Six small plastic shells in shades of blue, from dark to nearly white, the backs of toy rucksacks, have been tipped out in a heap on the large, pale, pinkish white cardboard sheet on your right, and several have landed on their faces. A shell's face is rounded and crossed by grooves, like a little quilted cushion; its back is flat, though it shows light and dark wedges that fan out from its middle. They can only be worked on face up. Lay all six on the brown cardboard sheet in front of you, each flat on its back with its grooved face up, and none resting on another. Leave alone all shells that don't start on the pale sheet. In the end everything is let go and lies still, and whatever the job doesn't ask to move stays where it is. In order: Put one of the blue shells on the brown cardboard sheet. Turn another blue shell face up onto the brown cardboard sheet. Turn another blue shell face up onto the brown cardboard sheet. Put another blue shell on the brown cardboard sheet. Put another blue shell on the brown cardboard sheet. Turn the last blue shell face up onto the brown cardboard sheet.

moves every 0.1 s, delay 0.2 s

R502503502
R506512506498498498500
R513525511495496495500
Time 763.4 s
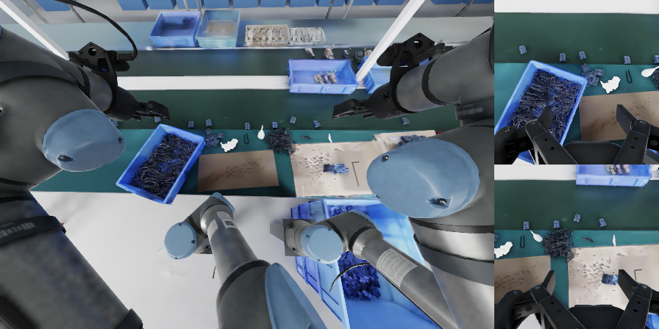C568 R578588327500588547600500500087 L424589329500589546600499502087

R521539515491494493500
R530551517489493492500
R538561516487492493500
R544569511486490493500
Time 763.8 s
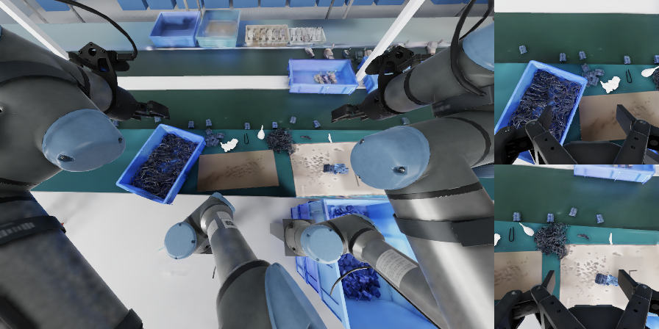C568 R587603333505593536599491508087 L424589329500589546600499502087

R550575505485489495500
R552579497485489497500
R553580489485489499500
R550577481486489501500
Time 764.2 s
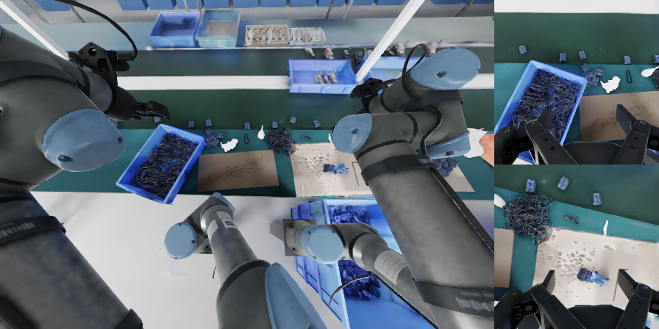C568 R603627334507597521597488522087 L424589329500589546600499502087

R546571476488490502500
R539563473490491504500
R530553474492493504500
R522540478494494503500
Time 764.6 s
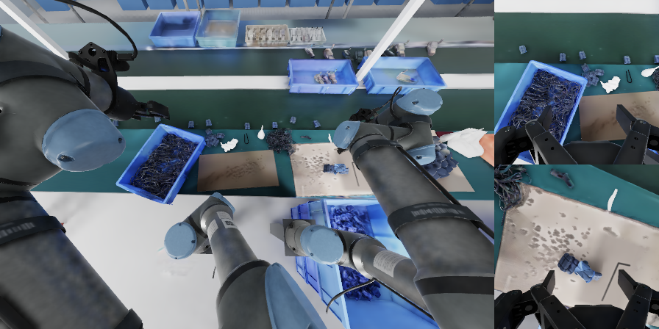C568 R620654326503600506593495536087 L424589329500589546600499502087

R513524486496497502500
R506510494
R501502499
hold
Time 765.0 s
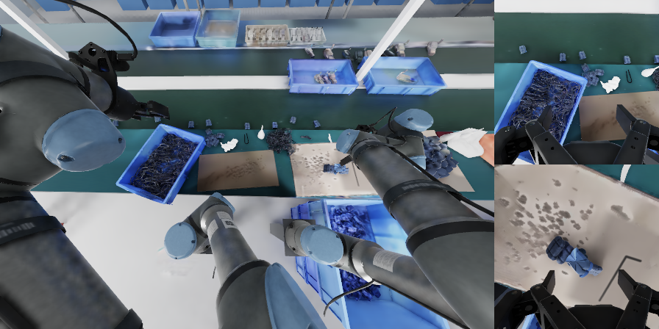C568 R626665320500600500592500540087 L424589329500589546600499502087

hold
hold
R495503500498494497480
R490506500495488493480
R490507499495487493480
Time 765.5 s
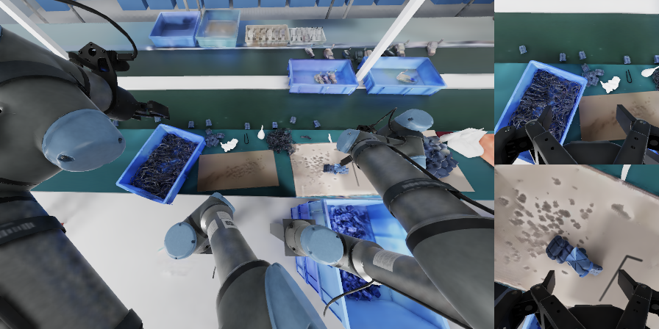C568 R625665320500600499591500542087 L424589329500589546600499502087

R490507499495488493500
R489508499495487493500
R490507500495488493500
R491506499495488493500
